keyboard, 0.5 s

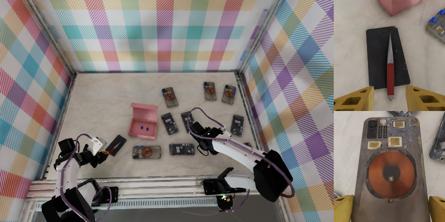R 264 878 360, 45 79 43, 55 14 -82, 72. L -296 901 303, 47 71 53, 76 -1 -65, 31. Camera 965, 2 86 52, 100 -2 0

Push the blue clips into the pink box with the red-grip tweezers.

R> d55 f19 s9 k1 e12 x17
